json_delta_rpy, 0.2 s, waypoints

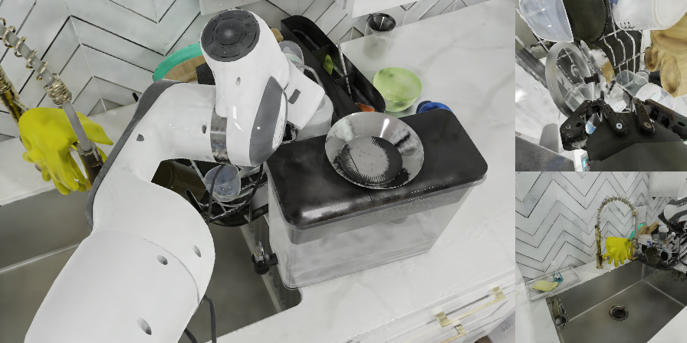R 810 240 154, 48 -1 -88, 72 57 39, 47. Camera 259 7 832, 51 27 -82, 46 -89 -1

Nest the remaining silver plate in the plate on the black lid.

{"arm": {"position": {"x": 3.3, "y": -2.9, "z": -5.9}, "rotation": {"roll": 6.9, "pitch": 3.8, "yaw": -7.3}, "grip": 0.53}}
